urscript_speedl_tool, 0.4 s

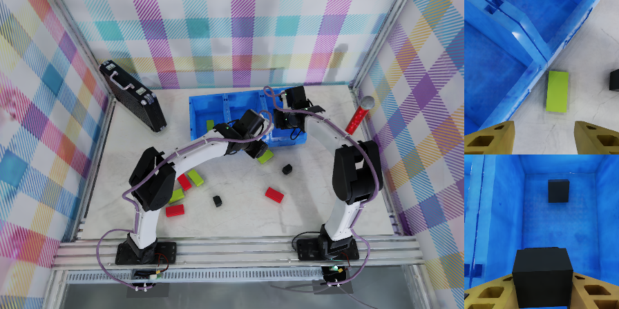R 183 832 620, -13 82 56, 99 6 15, 31. L 77 828 511, 41 81 41, 70 2 -72, 45. Camera 957, -1 87 49, 100 2 0

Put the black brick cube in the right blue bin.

speedl(in_tool([-0.062, 0.009, 0.196, -0.04, -0.22, -0.01]), a=5) # right
rq_move(255) # right
speedl(in_tool([-0.111, -0.001, 0.134, 0.00, -0.19, -0.01]), a=5) # left
rq_move(134) # left
